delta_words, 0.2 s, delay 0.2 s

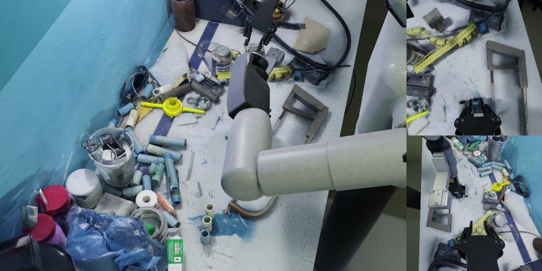R 140 938 1008, -33 79 -51, -84 0 55, 33. L 141 1069 823, 11 98 18, 88 -1 -48, 24. Camera 1090, 0 81 59, 100 0 0

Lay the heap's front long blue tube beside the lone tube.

R right 0 open 1 L down 4 tipaway 0 close 11
